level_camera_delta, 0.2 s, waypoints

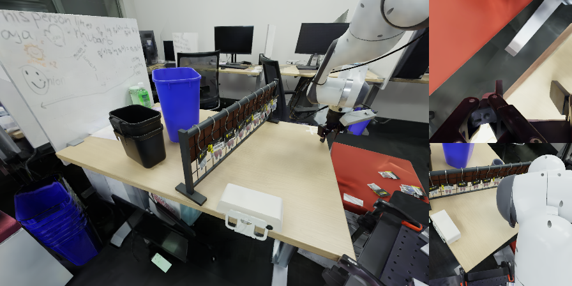R 548 443 714, 10 99 10, -96 12 -25, 58. Camera 460, -1 54 84, 100 1 0

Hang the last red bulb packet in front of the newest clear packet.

R503494499500497499499
